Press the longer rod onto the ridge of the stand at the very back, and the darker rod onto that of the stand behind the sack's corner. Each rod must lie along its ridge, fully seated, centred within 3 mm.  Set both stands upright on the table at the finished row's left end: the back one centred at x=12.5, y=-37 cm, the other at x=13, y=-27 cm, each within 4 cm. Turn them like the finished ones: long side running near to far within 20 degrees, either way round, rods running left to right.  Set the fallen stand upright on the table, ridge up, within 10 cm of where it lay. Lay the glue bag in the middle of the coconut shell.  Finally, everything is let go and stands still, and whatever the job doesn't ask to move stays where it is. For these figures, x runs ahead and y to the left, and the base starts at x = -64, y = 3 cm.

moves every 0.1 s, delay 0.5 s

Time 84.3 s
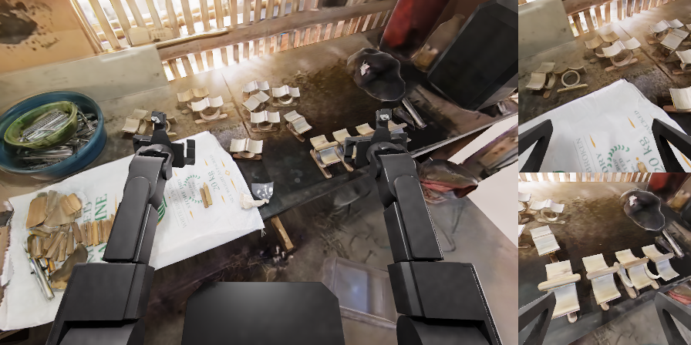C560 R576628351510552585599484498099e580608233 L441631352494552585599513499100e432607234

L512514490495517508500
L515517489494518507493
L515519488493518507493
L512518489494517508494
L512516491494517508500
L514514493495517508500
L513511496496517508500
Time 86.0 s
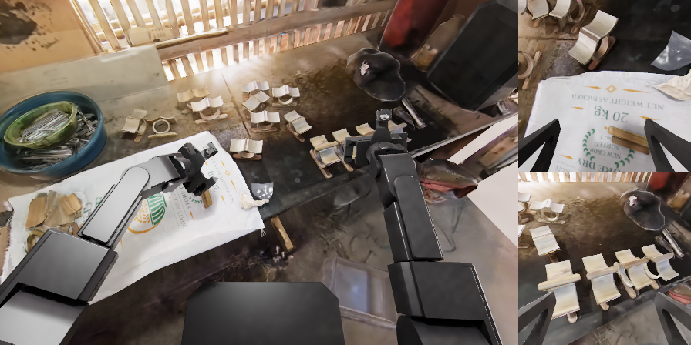C560 R576628351510552585599484498099e580608233 L466647338537576553552530420085e412596247

L510514494495516509500
L512514494495516508500
L514514494495517508495
L518513494495517507495
L518512494495517507495
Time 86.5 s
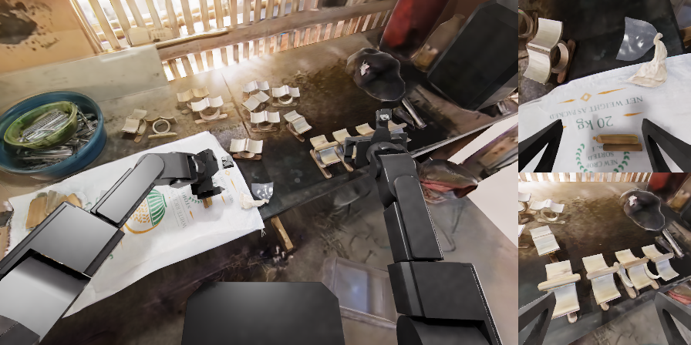C560 R576628351510552585599484498099e580608233 L473653334541585534520528406079e412592258

L515513494495517508500
L515514494495517508500
L516513494495517508500
L510508497497510505500
L507507498497509505495
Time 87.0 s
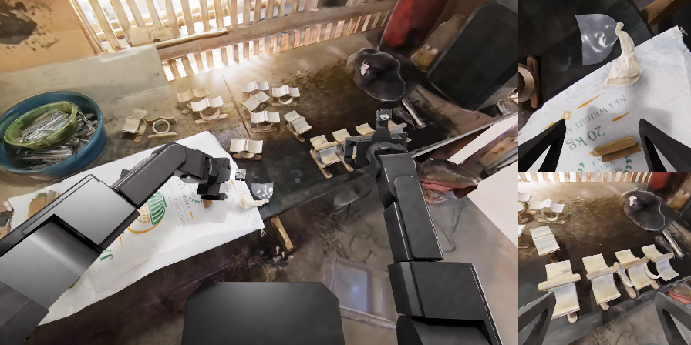C560 R576628351510552585599484498099e580608233 L479660329536592515487521403073e416588271

L506509496496510505495
L506509499497510506500
L508503501499506503500
L504503500499505503500
L501505499498506503500
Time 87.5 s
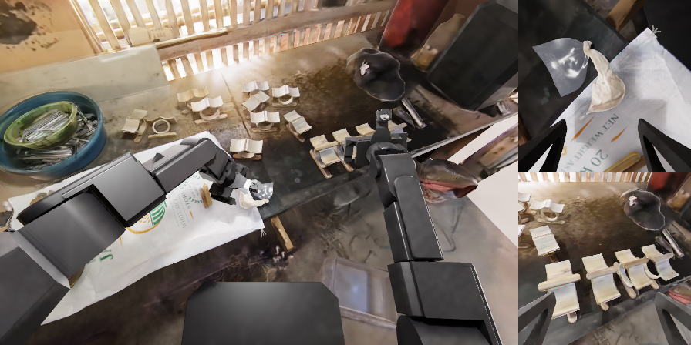C560 R576628351510552585599484498099e580608233 L487665325529596499461511409070e426583282

L501506500499506504500
L506503501499506504500
L507504499498507503500
L503504501499506503500
L500501503500502503500
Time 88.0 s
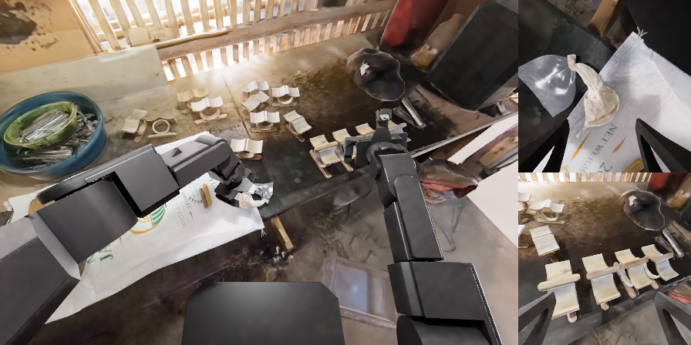C560 R576628351510552585599484498099e580608233 L489668323523597492449505414066e432581288

L497500503
L499500503
L500500503
L500500503
L501499503
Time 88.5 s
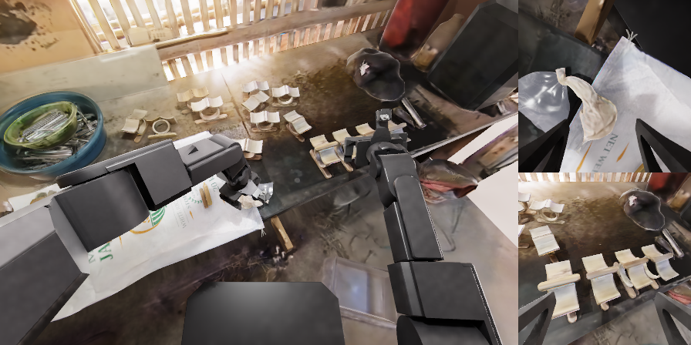C560 R576628351510552585599484498099e580608233 L492670322518598487440500420066e438578292

L501499502
hold
hold
hold
L501503501
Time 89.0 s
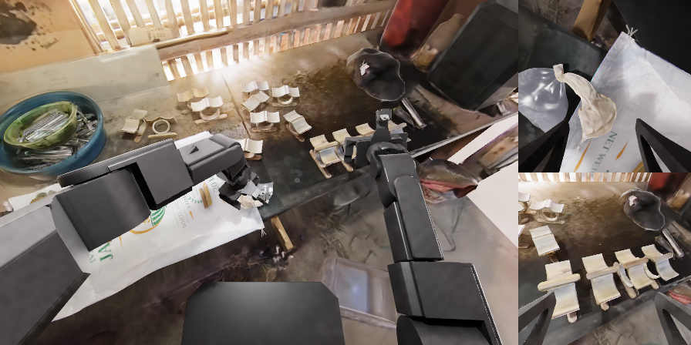C560 R576628351510552585599484498099e580608233 L491670322516598487440499420066e439578292

L502506501
L501506501
L500507500
L499508501501501501500
L499507501
L499507500
L499508501
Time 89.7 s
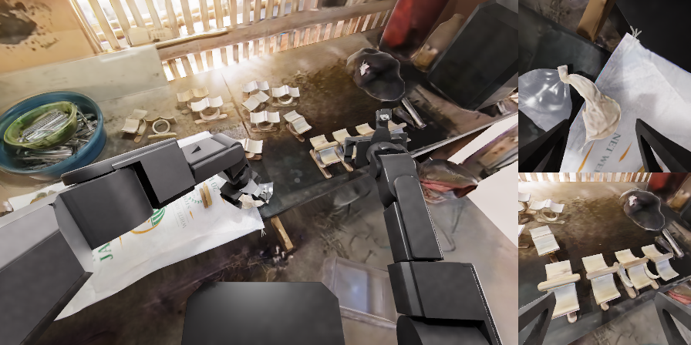C560 R576628351510552585599484498099e580608233 L492671323517598487441500420066e440578293

L498507501
L498508500
L498508501
L498507500
L498507499
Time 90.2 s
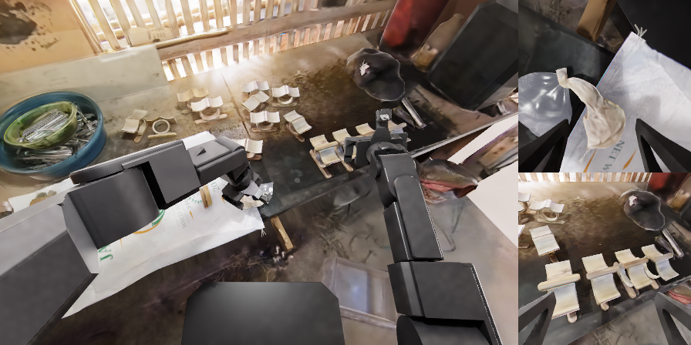C560 R576628351510552585599484498099e580608233 L493673323517598487440500420066e443578293

L498508500
L498508499
L497508498
L497507499
L497507498
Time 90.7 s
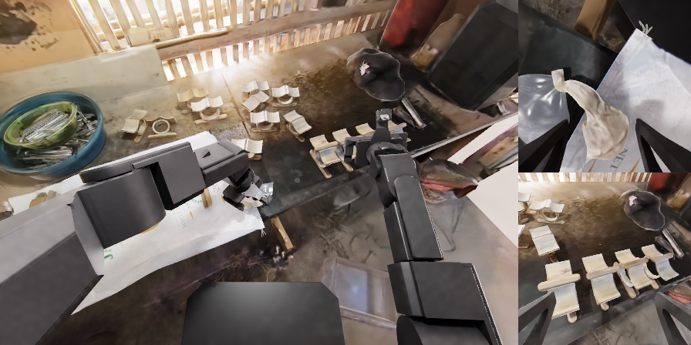C560 R576628351510552585599484498099e580608233 L493676323517598487440500420066e446579294

L498507498
L498507498
L500500500500500500500
hold
L500500499
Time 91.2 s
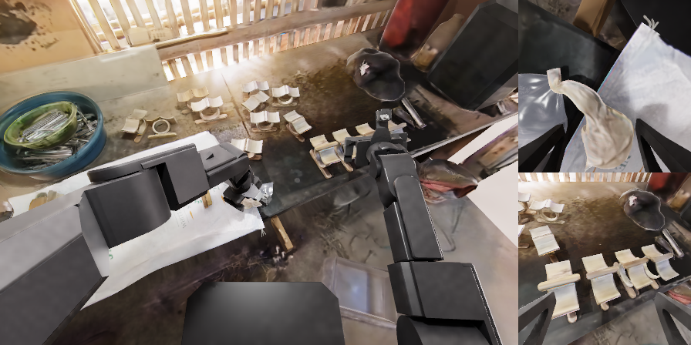C560 R576628351510552585599484498099e580608233 L493679324517598488440500420066e448579294

hold
L501500498500500499495
L502500498500500499495
L502500498500501499490
L503500498500501499490
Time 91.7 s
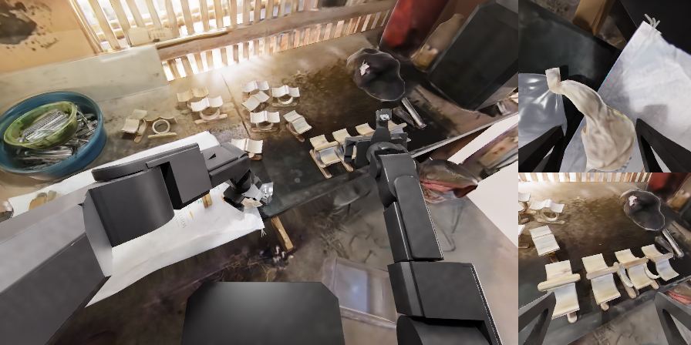C560 R576628351510552585599484498099e580608233 L493679324516598487440499420067e450578294

L501501498500500500490
L499501498499500500490
L499500499499500500490
L498501500500500500490
L498502499500500501490
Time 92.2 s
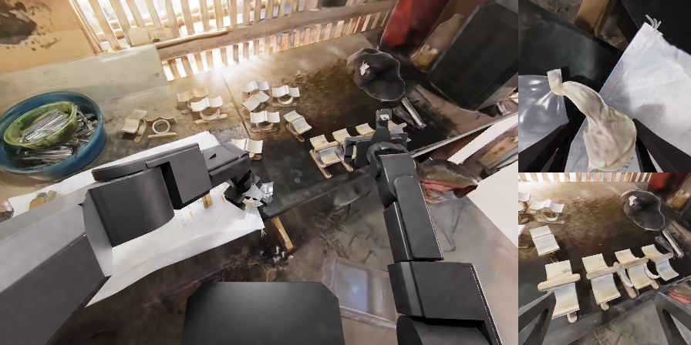C560 R576628351510552585599484498099e580608233 L493679324517598487440500420056e450578294

L497501499499500501490
L497501500499500501495
L498501499500500500495
L499488499500499500495
L498474501500500501505
